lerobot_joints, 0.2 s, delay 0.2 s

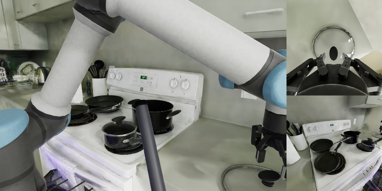R joints -239 -57 86 -120 -90 -23, 461 -510 84, 0 0 -100, -59 -81 0, 61. Camera -76 -496 378, 75 61 -24, 63 -78 0
{"j1.pos": -239.2, "j2.pos": -56.7, "j3.pos": 86.3, "j4.pos": -119.6, "j5.pos": -89.7, "j6.pos": -23.0, "grip.pos": 72}

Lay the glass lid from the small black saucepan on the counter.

{"j1.pos": -230.2, "j2.pos": -65.7, "j3.pos": 95.4, "j4.pos": -119.4, "j5.pos": -89.9, "j6.pos": -17.3, "grip.pos": 72}
